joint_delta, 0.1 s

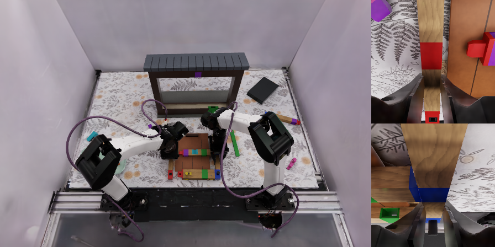R joints 39 112 71 -61 -10 38, 177 -101 21, -27 0 -96, -2 -100 0, 20. L joints -47 90 52 -41 -10 -45, 191 111 31, 25 -1 -97, -1 -100 1, 20. Camera -179 23 949, 51 2 -86, 0 -100 -2

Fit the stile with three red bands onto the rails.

R500508494524512498481 L500500500500500500480
